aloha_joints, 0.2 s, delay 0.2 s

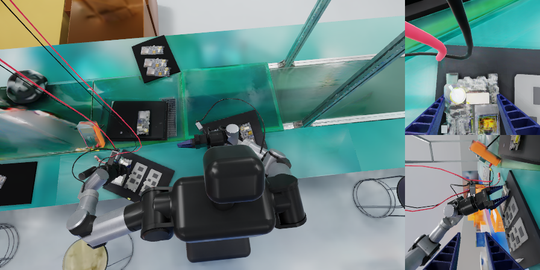R joints -39 -19 50 -63 -142 54 -116, 308 160 172, 0 100 0, 0 0 -100, 35. L joints 19 73 -11 -84 111 28 149, 269 499 23, 49 -19 -85, -37 -93 0, 71. Camera 0 55 1288, 30 -2 -95, -9 -100 -1
[0.330, 1.276, -0.199, -1.469, 1.941, 0.489, 2.599, 0.68, -0.676, -0.335, 0.867, -1.101, -2.470, 0.935, -2.022, 0.34]

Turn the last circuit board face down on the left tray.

[0.398, 1.475, -0.154, -1.650, 1.848, 0.517, 2.356, 0.29, -0.676, -0.335, 0.867, -1.101, -2.470, 0.935, -2.022, 0.34]
